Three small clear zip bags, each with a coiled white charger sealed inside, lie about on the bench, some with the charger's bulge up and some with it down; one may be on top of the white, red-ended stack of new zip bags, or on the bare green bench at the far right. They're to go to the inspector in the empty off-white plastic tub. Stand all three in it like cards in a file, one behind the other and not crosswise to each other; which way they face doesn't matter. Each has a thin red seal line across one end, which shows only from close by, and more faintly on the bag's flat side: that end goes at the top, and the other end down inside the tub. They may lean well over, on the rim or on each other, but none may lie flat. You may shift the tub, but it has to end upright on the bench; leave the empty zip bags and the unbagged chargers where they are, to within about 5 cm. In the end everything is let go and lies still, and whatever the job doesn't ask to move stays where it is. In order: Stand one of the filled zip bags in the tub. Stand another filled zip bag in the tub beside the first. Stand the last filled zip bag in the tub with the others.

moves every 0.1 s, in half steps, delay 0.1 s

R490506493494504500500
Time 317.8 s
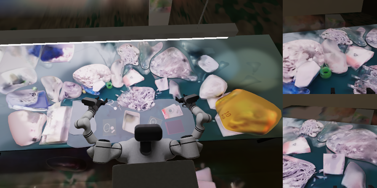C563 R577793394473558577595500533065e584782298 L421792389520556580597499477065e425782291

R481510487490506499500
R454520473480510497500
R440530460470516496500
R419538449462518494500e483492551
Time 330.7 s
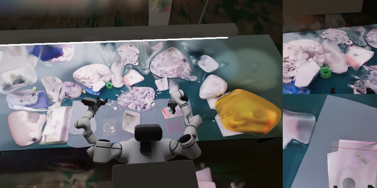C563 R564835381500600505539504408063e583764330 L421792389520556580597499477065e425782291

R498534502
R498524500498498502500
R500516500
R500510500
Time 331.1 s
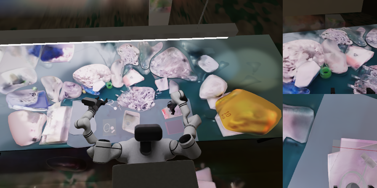C563 R564841381499600503539503408063e582764330 L421792389520556580597499477065e425782291

R498504500500500500481
R498502498500500500481
R498502500500500500487
R500502498498500500494
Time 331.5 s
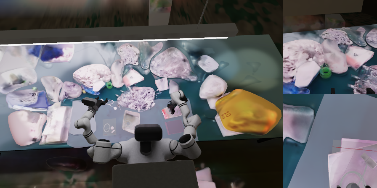C563 R564841382499600503539503408050e582764330 L421792389520556580597499477065e425782291

R500502498498500500495
R500502498500500500495
R500502498500500502505
hold
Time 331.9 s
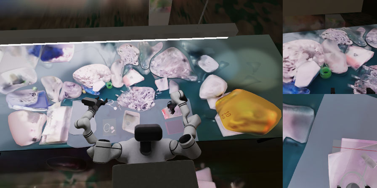C563 R564841382499600503539503408050e582764330 L421792389520556580597499477065e425782291

hold
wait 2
R496488496500496500508
R492476495502494500500
R478452493506480500500
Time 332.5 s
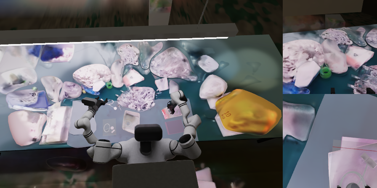C563 R562839381498600504542504409050e582764330 L421792389520556580597499477065e425782291

R469438488508470501500
R451432481514454501500
R439432476516444499500
R430446471518438499500
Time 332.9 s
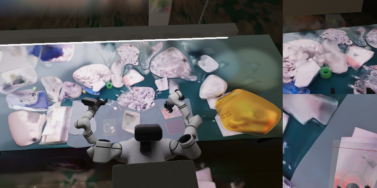C563 R552826377495599512568512428050e584765329 L421792389520556580597499477065e425782291

R426458473520432501500
R424470469518432501500
R424476469520434501500
R420480471520432501500
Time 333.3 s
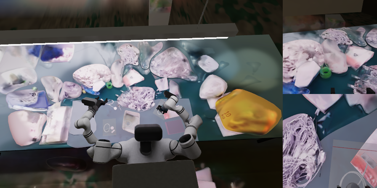C563 R535818372486596522594520474050e584765328 L421792389520556580597499477065e425782291

R420484471520432501500
R418486473520434501500
R418486473520434501500
R418488473520432503500
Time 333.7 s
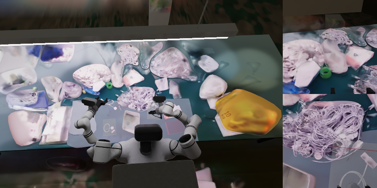C563 R518816365473593526594520526050e583765329 L421792389520556580597499477065e425782291

R418492473520432503500
R420494471520434501500
R418494471520432501500
R418496471520432501500e473498512
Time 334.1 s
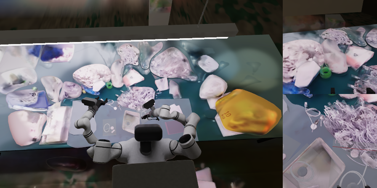C563 R501815359459589521568514572050e580764331 L421792389520556580597499477065e425782291

R418496473520434501500e467498514
R416500469518434503500
R418500469518434503500
R430500473516442501500
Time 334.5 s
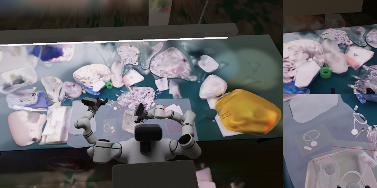C563 R486815353451586512529503596050e575763334 L421792389520556580597499477065e425782291

R437500478514450501500
R457500485510466501500
R471498488506480500500
R486500495504490500500
